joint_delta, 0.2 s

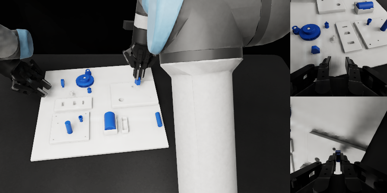R joints -176 -51 76 -97 -80 -16, 629 -25 67, -32 16 -94, 28 -93 -25, 8. L joints -174 -53 94 -115 -132 114, 598 287 41, -13 -69 -71, -98 19 0, 30. Camera -119 4 697, 71 -5 -70, -6 -100 1

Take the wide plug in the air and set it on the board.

R511481530387445603492 L500500500500500500501
